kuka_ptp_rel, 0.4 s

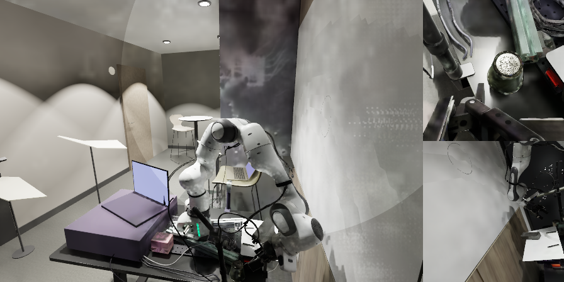R joints -16 26 -17 -123 -1 105 -10, 294 -218 110, -63 29 -73, 40 91 1, 88. Camera 298 -993 798, -22 95 -22, 98 22 0

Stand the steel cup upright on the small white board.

PTP_REL {A1 -0.23, A2 0.83, A3 0.02, A4 0.85, A5 0.24, A6 -0.65, A7 0.10}
